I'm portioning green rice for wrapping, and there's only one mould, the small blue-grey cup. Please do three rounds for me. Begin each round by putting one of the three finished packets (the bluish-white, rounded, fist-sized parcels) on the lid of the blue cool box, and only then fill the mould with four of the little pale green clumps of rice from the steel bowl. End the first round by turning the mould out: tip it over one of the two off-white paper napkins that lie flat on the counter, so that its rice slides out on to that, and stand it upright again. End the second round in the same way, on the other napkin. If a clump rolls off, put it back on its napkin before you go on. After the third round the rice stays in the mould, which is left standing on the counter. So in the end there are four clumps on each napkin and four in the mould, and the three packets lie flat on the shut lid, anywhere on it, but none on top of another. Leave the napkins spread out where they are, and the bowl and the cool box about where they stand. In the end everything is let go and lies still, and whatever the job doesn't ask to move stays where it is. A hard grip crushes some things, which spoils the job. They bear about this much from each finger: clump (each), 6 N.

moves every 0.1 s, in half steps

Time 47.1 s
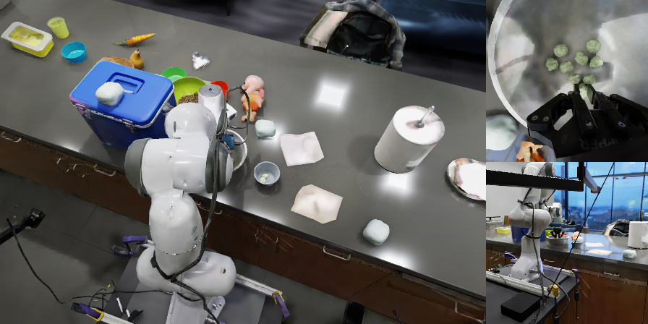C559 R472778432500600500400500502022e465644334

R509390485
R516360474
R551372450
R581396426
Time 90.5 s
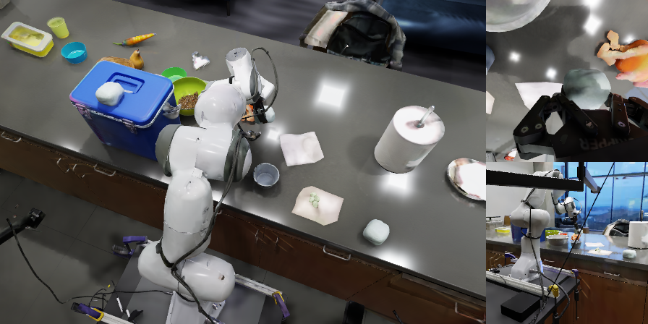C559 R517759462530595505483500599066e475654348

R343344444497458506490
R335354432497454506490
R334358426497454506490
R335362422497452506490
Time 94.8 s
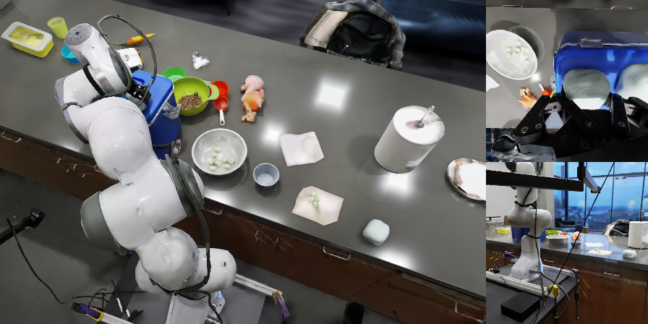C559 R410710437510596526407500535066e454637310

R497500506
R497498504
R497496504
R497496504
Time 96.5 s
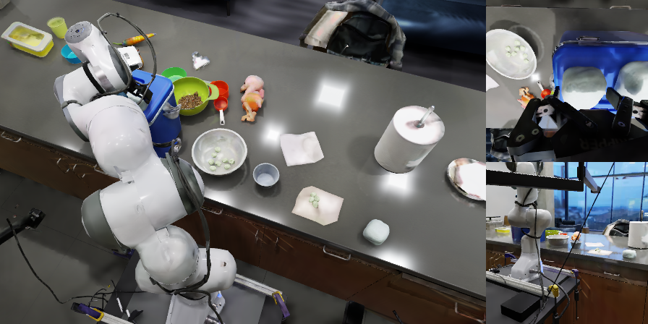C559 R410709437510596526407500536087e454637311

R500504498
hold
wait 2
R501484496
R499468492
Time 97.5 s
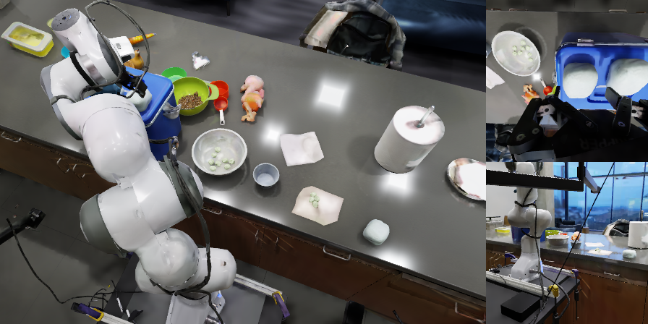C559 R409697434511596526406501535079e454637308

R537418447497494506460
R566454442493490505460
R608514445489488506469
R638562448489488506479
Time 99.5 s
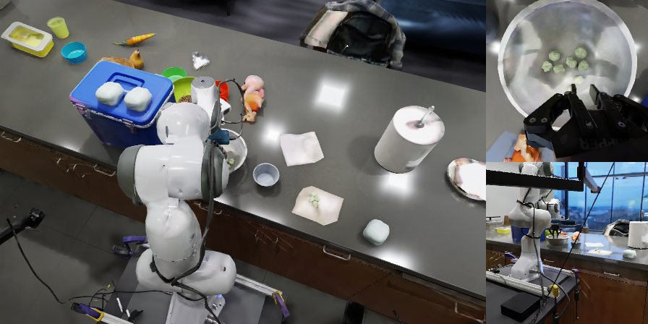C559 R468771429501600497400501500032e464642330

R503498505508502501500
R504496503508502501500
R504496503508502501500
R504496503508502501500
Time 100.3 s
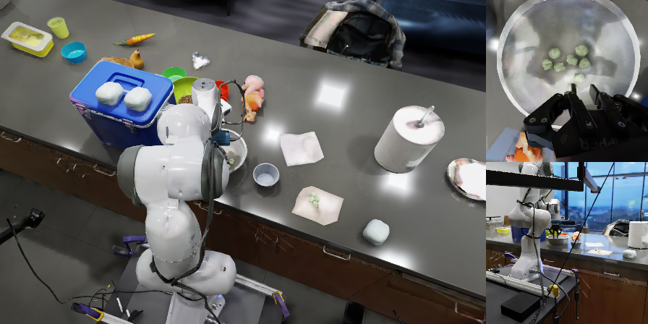C559 R468771430500600500400500501032e464642329

R501496496
hold
hold
hold
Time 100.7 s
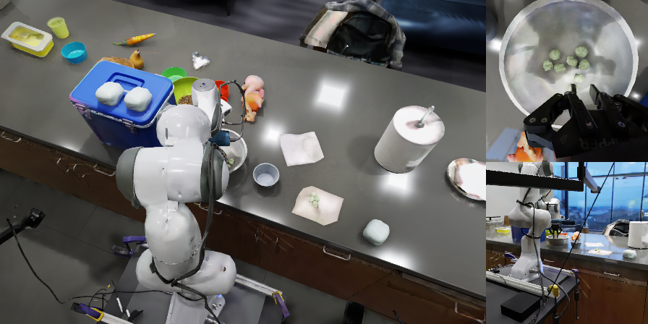C559 R468770429500600500400500501032e464641328

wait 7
R498514498
R499526494
R499542494
R499552496
R500554500
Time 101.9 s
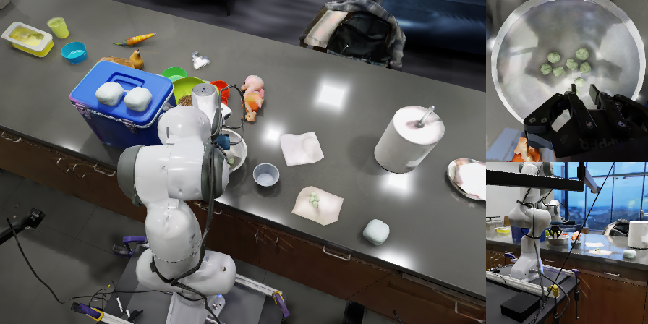C559 R468775428500600501400500501032e464642330

R500550502
R499542504
R499534504
R502526502
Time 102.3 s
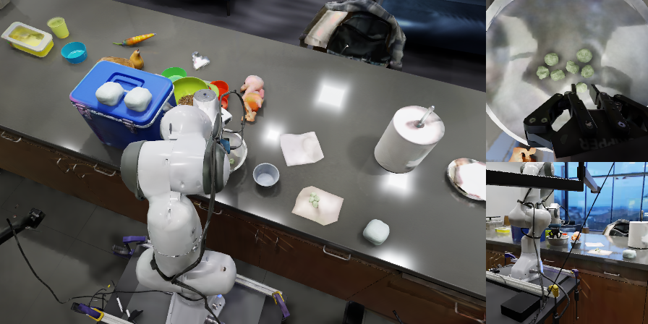C559 R468781428500600500400500501032e464644334

R500520500
R500514500
R502512500
R502508500
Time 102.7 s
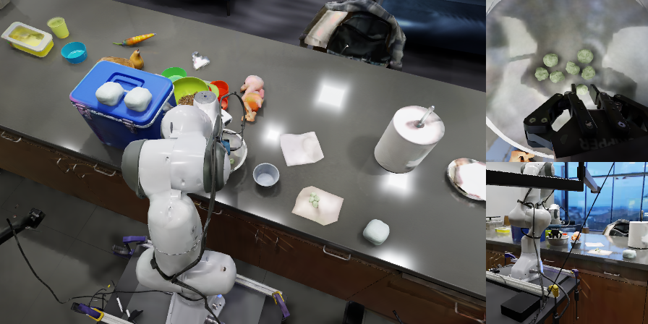C559 R468782428500600500400500501032e464644335

R502506500
R502506500
R500506500
R500506500
R500504502
hold
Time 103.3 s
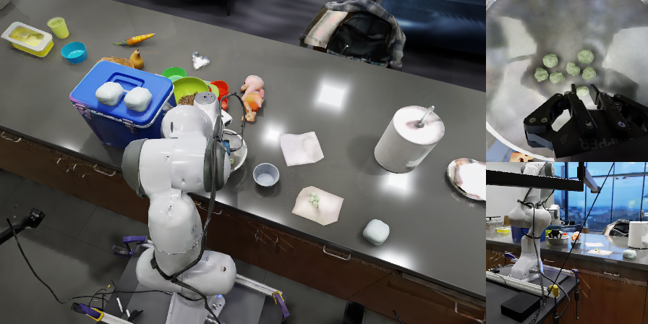C559 R468783427500600500400500501032e464644335

hold
hold
R502498502500500500491
R502498502500500500491
R502498502500500500493
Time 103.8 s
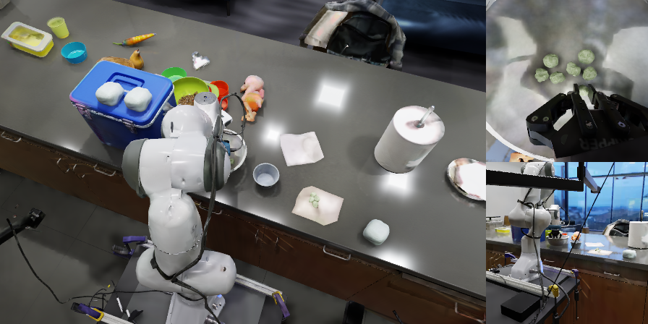C559 R468783428500600500400500501023e464644335

hold
hold
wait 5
R500490500
R498482498
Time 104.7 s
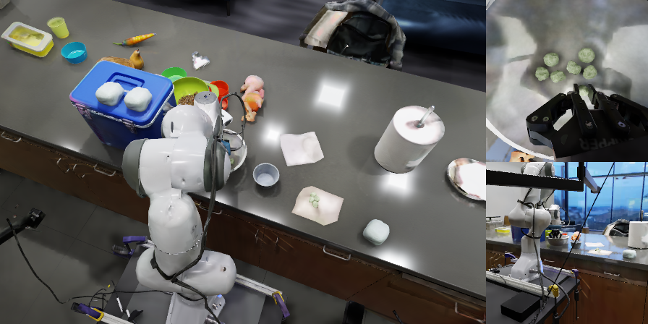C559 R468783428500600501400500501023e464644335

R498452498
R499424494
R504382487
R509348481
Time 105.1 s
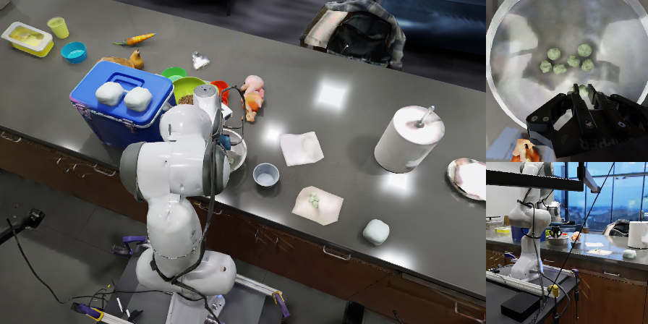C559 R469774430500600501400500501023e464642331

R541358460
R570380443
R610430421
R635470405
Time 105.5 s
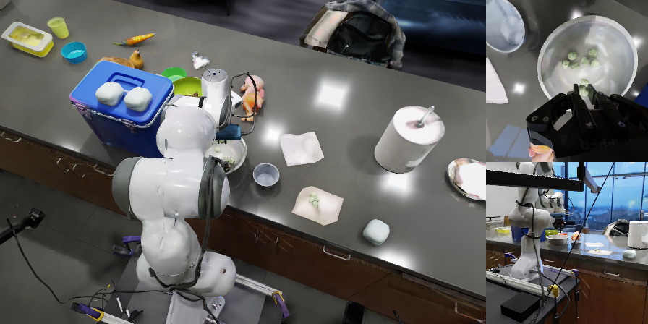C559 R481757426501600502400501501023e465638319

R647498395
R648508391
R641510396
R636508401
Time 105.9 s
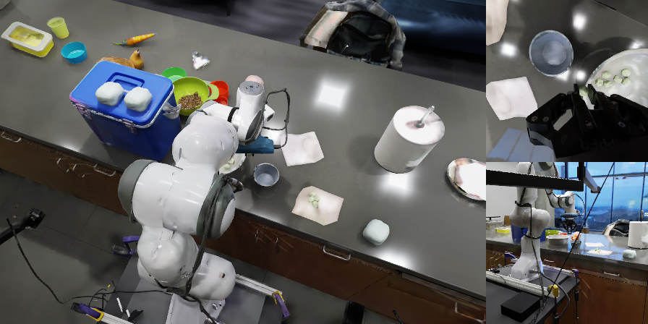C559 R504758414500600500400500502023e468637313

R604528420
R577548438
R537554461
R511556482
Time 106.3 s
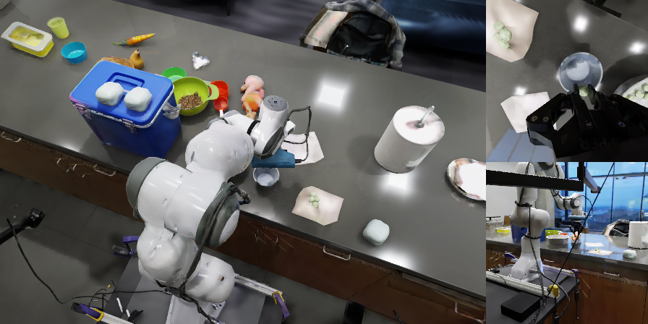C559 R521763403500600500400500502023e471637313

R497540493
R494524499
R494512499
R492506499
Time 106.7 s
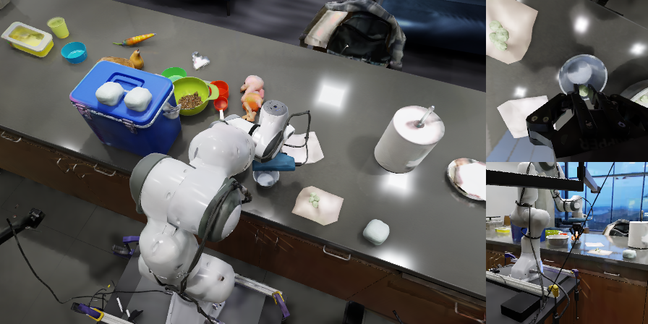C559 R521767402500600499400500501023e472638315

R492504499
R492504499
R492504499
R492502499
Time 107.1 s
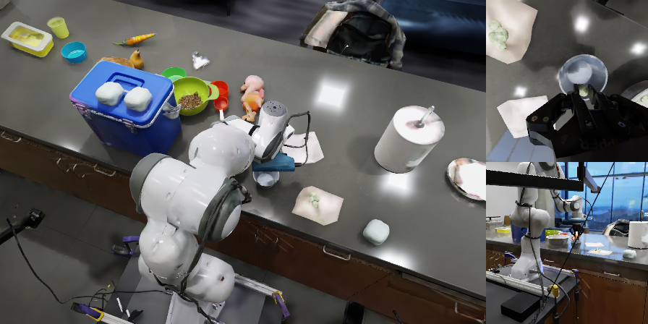C559 R521767402500600500400500501023e471638315

R492500499
R494498499
R496496499
R498496500
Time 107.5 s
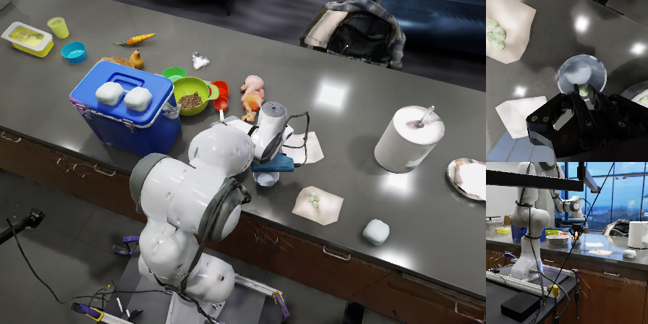C559 R520768402500600500400500501023e471638315

R498496500
R498496500
R498496500
hold
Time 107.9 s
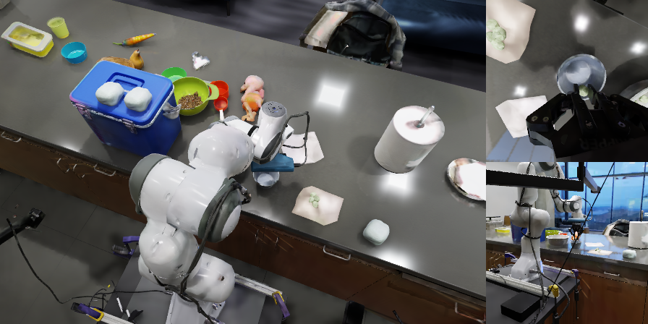C559 R520767403500600500400500501023e471638315

hold
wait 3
R500514498
R500528498
R502550498
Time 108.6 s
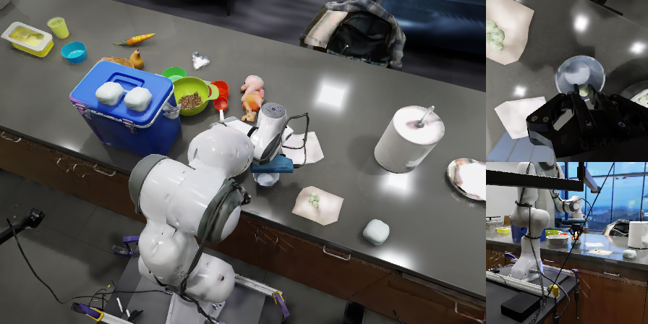C559 R519768402500600501400500501023e471638315

R504570501
R506572501
R508566503
R509546506498500500510
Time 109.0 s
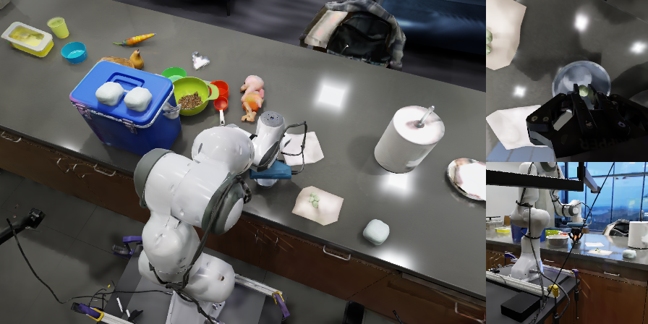C559 R519776401500600501400499502023e472639318

R509528510498500500510
R509516510498500498508
R508510512
R508508512
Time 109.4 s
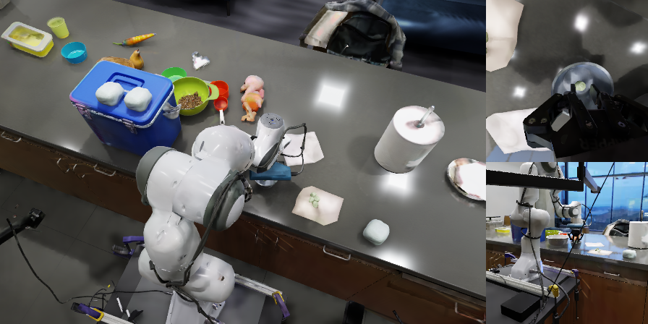C559 R519778401499600500400499502034e473639320

R509508510
R509508510
R509508508
R507506507
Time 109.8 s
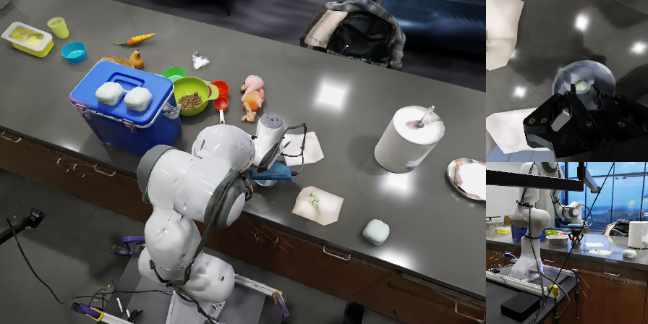C559 R519779401500600500400500502034e473640321

R505502505
R504484503
R502468500
R498426498
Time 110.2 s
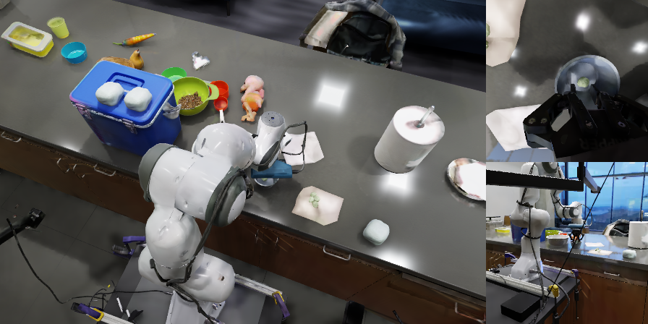C559 R521778403501600501400501501034e473640322

R493390493
R469374501498498502500
R448374510500496502500
R408408531498488502500
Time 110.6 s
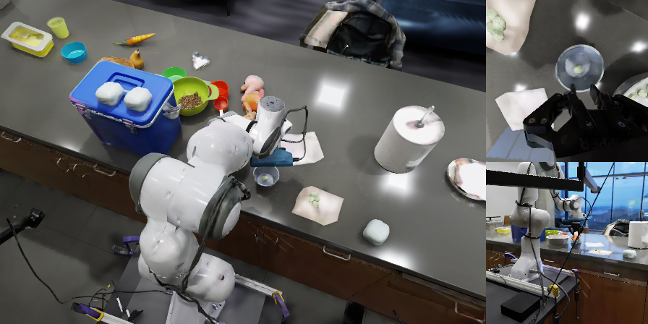C559 R518763408500600502400500499034e471638315

R378442551496484501500
R359472568496480501500
R351488577494480501500
R355494581494480501500
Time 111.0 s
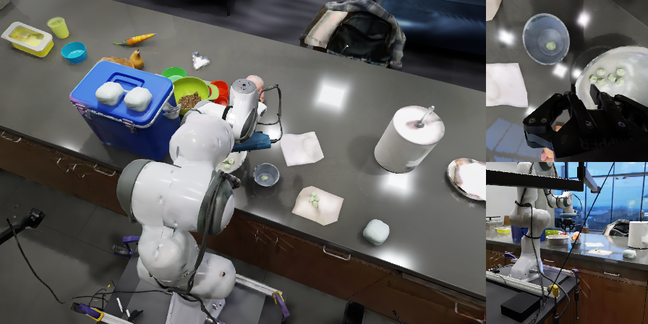C559 R496758420501600503401501488034e467638315

R360496584494480501500
R377510579494482501500
R393524571494482501500
R425554550492490501500
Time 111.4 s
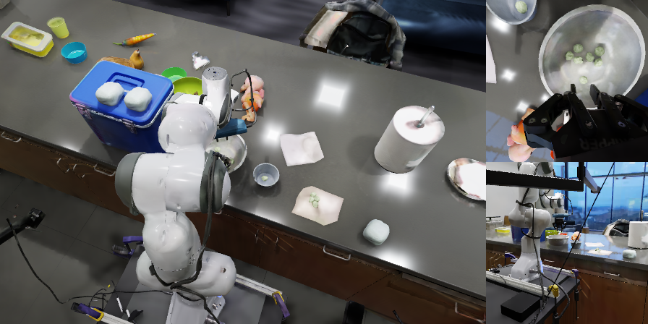C559 R476759432500600503403501476034e465640324

R452578535492496501500
R481576519
R496564512
R503536505
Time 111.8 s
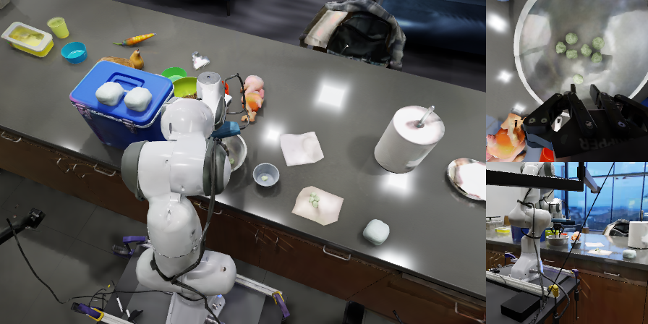C559 R471771435500600499403500474034e465643333

R504510503
R504496501
R504490501
R503492496
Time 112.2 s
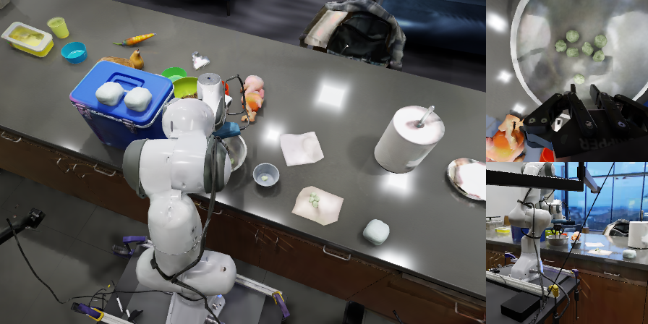C559 R471772436500600500403500475034e465644335

R503494494
R503494494
R503494494
R503494494
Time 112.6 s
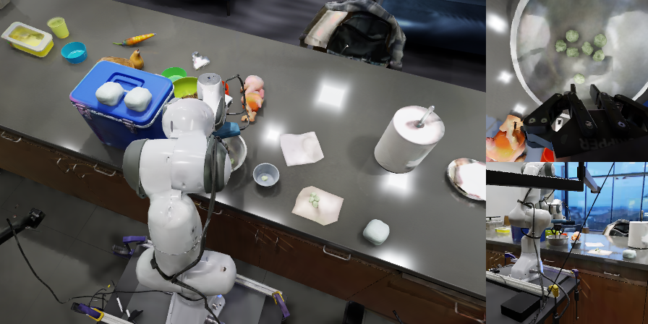C559 R471772436500600500403500476034e465644335

R503494494
R501494494
R499496494
R497498493
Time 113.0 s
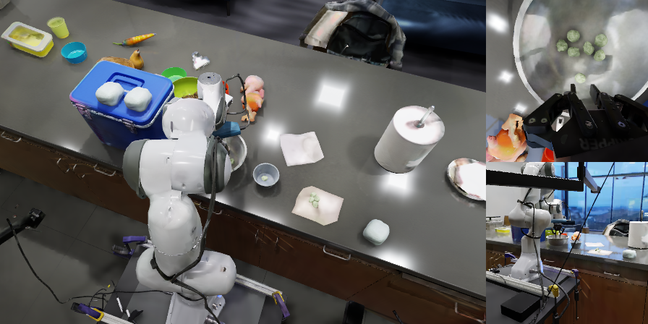C559 R472771436500600500403500476034e465644334

R497500491
R499500492
R499502492
R501500492
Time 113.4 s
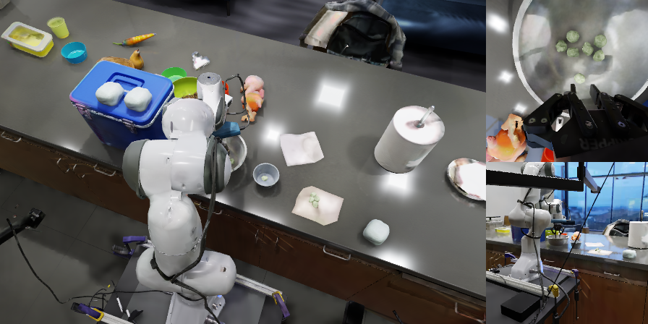C559 R472771436500600500403500476034e465644334

R501500494
hold
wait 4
R501512496
R502524490
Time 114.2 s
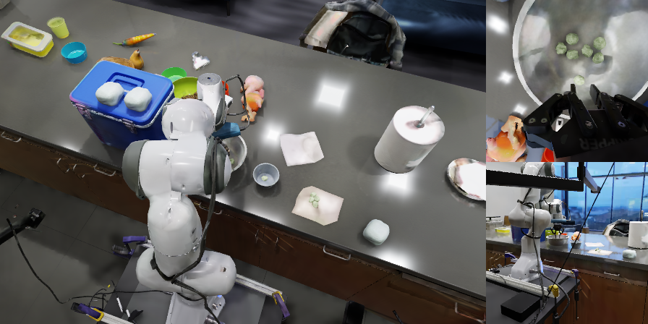C559 R472771435500600499403500476034e465644334

R501536492
R502546498
R503548507
R504552515
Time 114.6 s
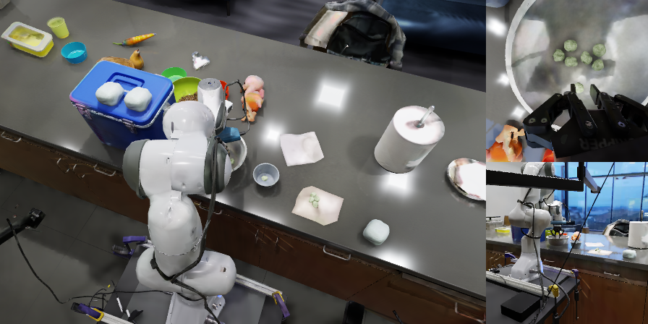C559 R472776432500600497403499476034e465644334

R503550517
R503546519
R503538519
R501532518
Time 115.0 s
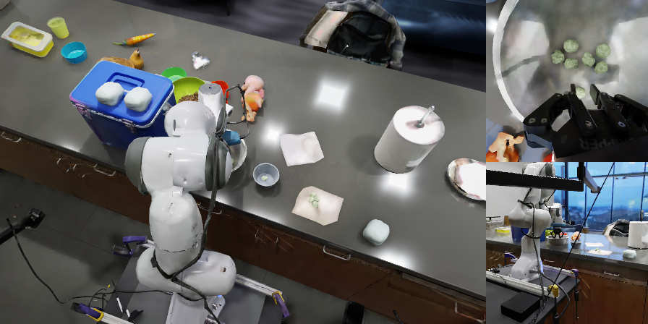C559 R472780431500600497403499476034e465645337

R501526520
R501522520506500499500
R501518520
R501516520
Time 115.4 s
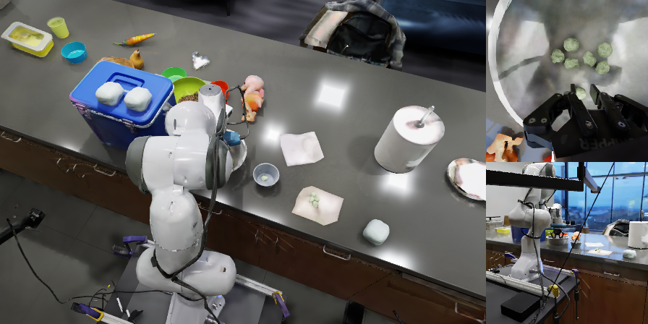C559 R472781432500600498403500476034e465646338

R501516518
R501516518
R502516514504500501491
R500512510502500500491
